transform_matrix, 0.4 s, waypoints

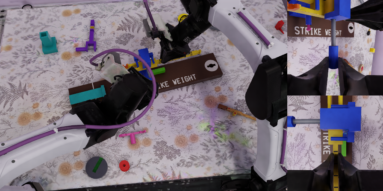R 379 -65 145, -14 71 -69, 98 20 0, 8. L 284 -22 157, 78 -37 -50, 14 -68 72, 15. Camera -47 19 813, 42 -2 -91, -7 -100 -1
right matrix: -0.142 0.979 -0.144 0.379 0.679 0.202 0.706 -0.065 0.721 0.002 -0.693 0.145; gripper: 0.008
left matrix: 0.611 0.137 0.780 0.284 0.627 -0.685 -0.371 -0.022 0.483 0.716 -0.504 0.157; gripper: 0.015

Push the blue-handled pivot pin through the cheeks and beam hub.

right matrix: -0.141 0.980 -0.138 0.379 0.678 0.197 0.708 -0.064 0.722 0.006 -0.692 0.145; gripper: 0.000
left matrix: 0.607 0.131 0.784 0.290 0.621 -0.693 -0.365 -0.022 0.496 0.709 -0.502 0.157; gripper: 0.000
